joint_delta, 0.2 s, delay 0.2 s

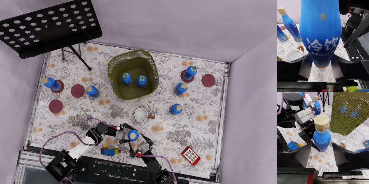R joints 48 52 36 3 3 1, 233 -57 231, 69 69 -24, 71 -71 1, 74. L joints -35 99 42 49 58 6, 250 -44 153, -6 -100 -8, -100 6 2, 52. Camera 300 -60 1547, 14 2 -99, 16 -99 0

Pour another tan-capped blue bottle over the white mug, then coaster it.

R497569523559502503501 L500500500500500500460
